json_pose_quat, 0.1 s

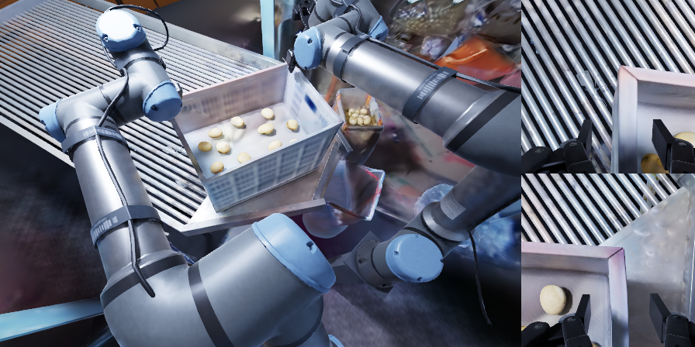R 655 -463 307, 34 -4 -94, -24 -97 -5, 54. L 802 -2 293, 34 -6 -94, -19 -98 -1, 54. Camera 227 93 800, 34 -30 -89, -66 -75 0
{"right": {"position": [0.655, -0.463, 0.307], "rotation": [0.001, -0.977, 0.123, -0.176], "gripper": 0.054}, "left": {"position": [0.802, -0.002, 0.293], "rotation": [0.014, 0.980, -0.096, 0.174], "gripper": 0.054}}

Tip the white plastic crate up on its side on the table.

{"right": {"position": [0.665, -0.464, 0.277], "rotation": [0.002, -0.977, 0.125, -0.176]}, "left": {"position": [0.811, -0.004, 0.262], "rotation": [0.014, 0.980, -0.096, 0.173]}}
